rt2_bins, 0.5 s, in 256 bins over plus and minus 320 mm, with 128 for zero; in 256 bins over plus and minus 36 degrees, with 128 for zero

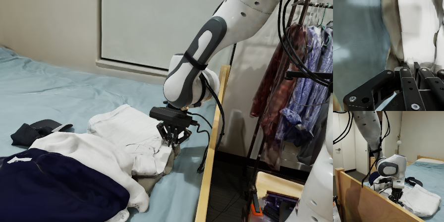R 448 -185 50, 0 0 -100, 100 5 0, 9. Camera 195 526 522, 35 -85 -40, -90 -42 11

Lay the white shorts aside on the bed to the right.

0 133 121 153 127 128 128 255
